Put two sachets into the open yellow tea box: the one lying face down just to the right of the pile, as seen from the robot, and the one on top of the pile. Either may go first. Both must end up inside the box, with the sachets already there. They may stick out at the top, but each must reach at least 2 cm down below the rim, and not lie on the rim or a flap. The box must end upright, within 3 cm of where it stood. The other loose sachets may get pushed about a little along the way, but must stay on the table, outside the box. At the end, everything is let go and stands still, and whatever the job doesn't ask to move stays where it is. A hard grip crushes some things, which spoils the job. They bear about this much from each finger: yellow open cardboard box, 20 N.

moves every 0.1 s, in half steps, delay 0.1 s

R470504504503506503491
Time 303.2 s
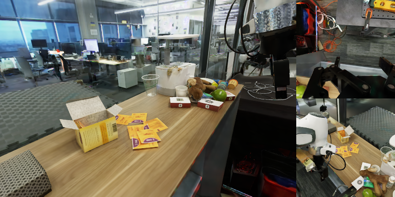C522 R590540348527596493446509416083e641431266

R441508505505514505491
R412512509508520508493
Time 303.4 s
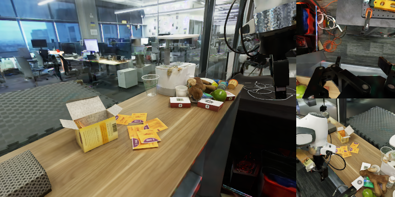C522 R589540349526596493445509417077e641430266

R420510509506518508500
R413512511506520508500
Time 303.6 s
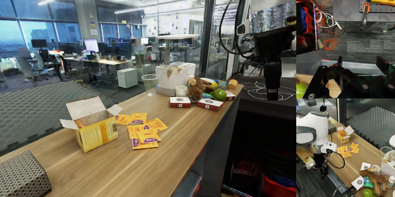C522 R584541349524597494442510419074e639430267

R409512514506522510500
R398512516508524510500
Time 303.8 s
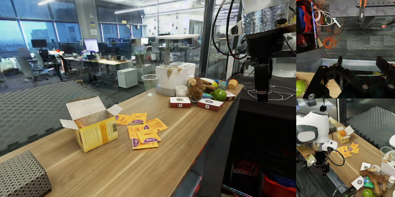C522 R578542349522597495438510422074e637430269

R419510513505520507500
R415510512505520507500
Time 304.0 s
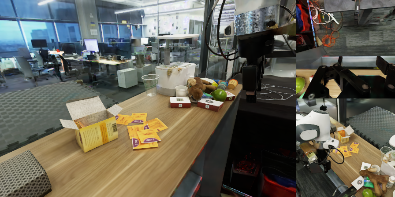C522 R572543350520598496434510425074e634430271

R409512514506522510500
R398512516508524510500
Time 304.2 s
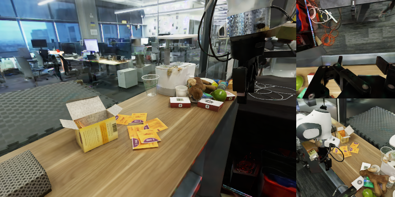C522 R567544350518598496431510428074e632431273

R417510512506520508500
R413512511506520508500
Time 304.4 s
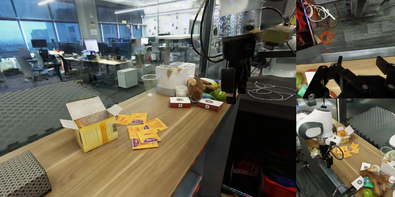C522 R561545351515599498427510432074e629431275

R409514512506522510500
R398514514506524512500
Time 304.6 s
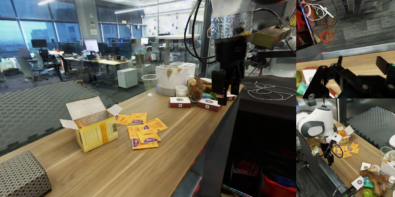C522 R556546352514599499425510435074e627431277

R418512510504520509500
R413514511505520507500
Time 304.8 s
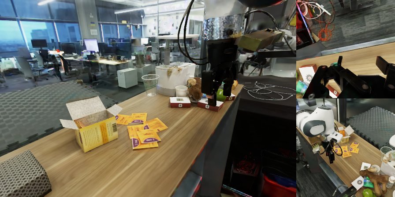C522 R549547352511599500421509439074e624432278

R409514512506522510500
R396516514508524510500
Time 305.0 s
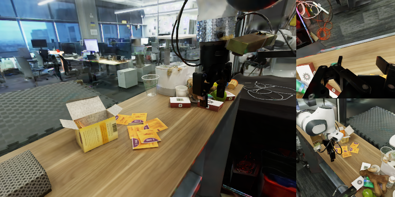C522 R544548353510600501418509443074e621433280

R416512510504520509500
R413514511504520509500
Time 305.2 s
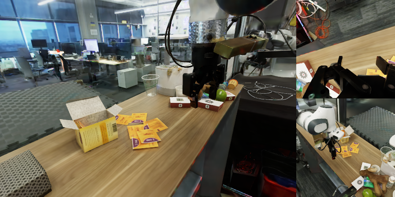C522 R538549353507600503416508447074e618434282

R409516514506522510500
R398518516508524510500
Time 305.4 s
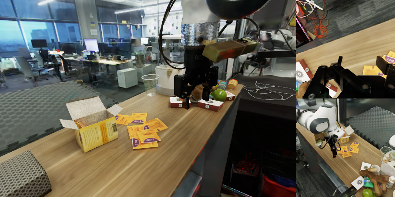C522 R533550354506600504413507451074e615435284

R418514510505520507500
R415518512506520508500
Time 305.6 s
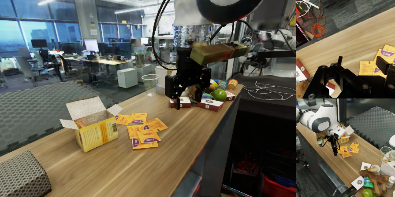C522 R526551354503600506411505456074e612436285

R412518517506522508500
R401520519510524510500
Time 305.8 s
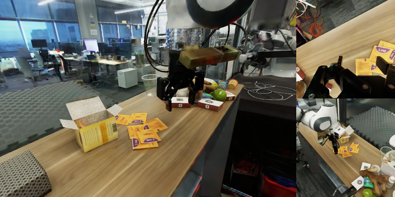C522 R521552355502600506408504460074e609438287

R420516517509518506500
R422520517507516506500
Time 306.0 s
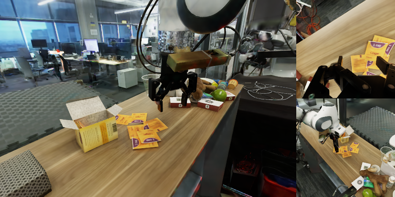C522 R515553355499600508406502465074e606439288

R426520518507514506500
R428520521507514506500
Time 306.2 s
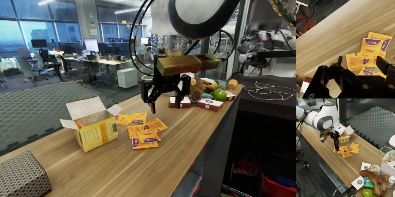C522 R510555356498600509405501468074e603441290

R432520518507514504500
R441518515505512503500
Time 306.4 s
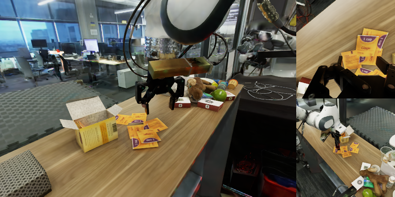C522 R506556356497599511404500471074e600443291

R451516516506508501500
R462514516504506501500
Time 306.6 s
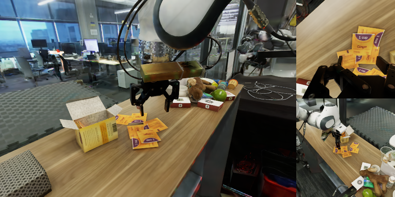C522 R502558357497599511404500474074e598444292

R468514515
R472512514
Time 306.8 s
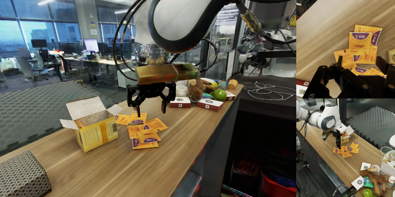C522 R500559357497599512403500475074e596446293

R475512513
R475512511
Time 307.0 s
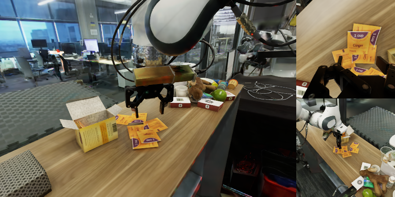C522 R498560358497599512403500475074e595447293

R477510511
R481508510
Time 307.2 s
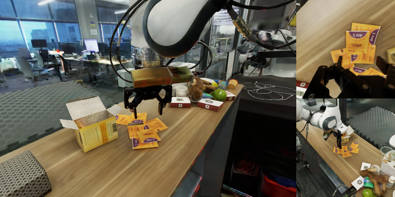C522 R497560358496599512403499475074e594448294

R486504509
R490502508
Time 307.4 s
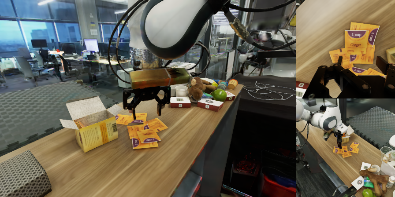C522 R497561358496599512403499475074e593448294

R492500508
R492498506
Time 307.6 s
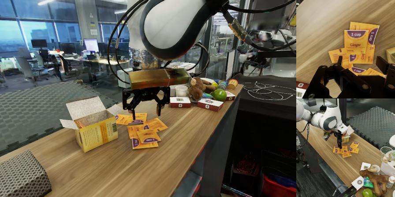C522 R496561358496599512403499475074e593449294

R493500505
R495500503
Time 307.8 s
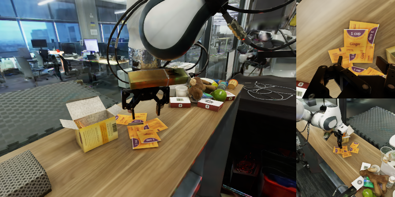C522 R496561359496599512403500476074e592449295

hold
hold
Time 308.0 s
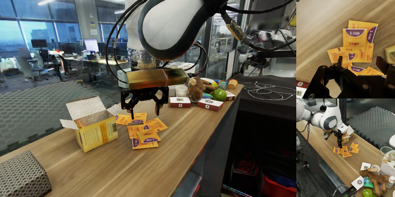C522 R495561359496599513403500476074e592449295

hold
hold
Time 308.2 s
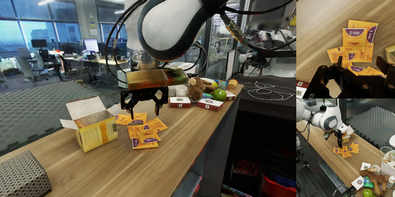C522 R495561359497599513403500476074e592449295

hold
hold
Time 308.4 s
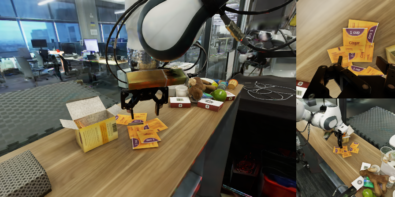C522 R495561359497599513403500476074e592449295

hold
R503526503500498500500
R505546507
R506562512500496500500
R504554509
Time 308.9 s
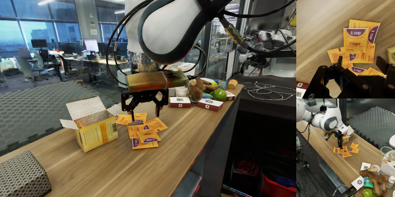C522 R495564359497599513403500476074e591450295

R503548507
R501538506
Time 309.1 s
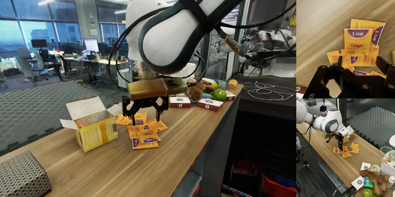C522 R496569360498599513403501476074e589452296

R501532506
R501528506
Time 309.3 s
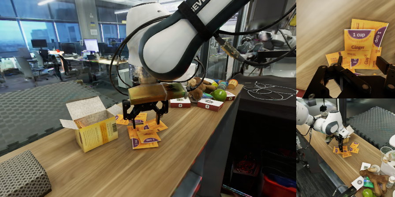C522 R496571360498599513403501476074e588453297

R501524506
R501522504
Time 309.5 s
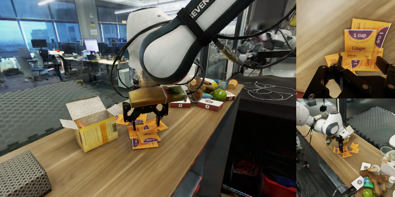C522 R496573361498599513403501476074e588454298

R499522504
R499516504
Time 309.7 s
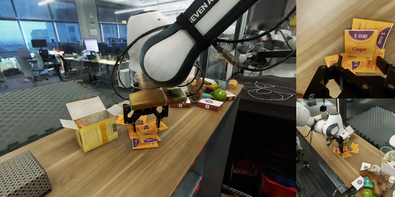C522 R496575361498599513403501476074e587454298

R499516504
R499516506
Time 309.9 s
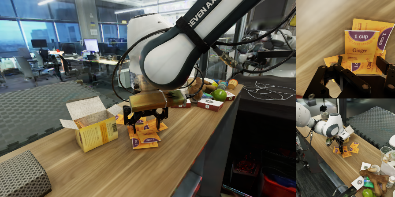C522 R496576361498599513403501475074e587455298

R499512506
R499508504
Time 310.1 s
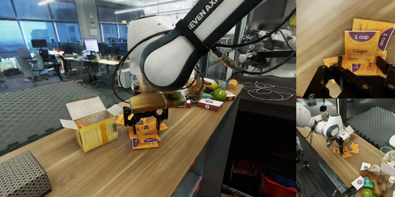C522 R496577361498599513403501475074e586455298

R499504504
R499502504
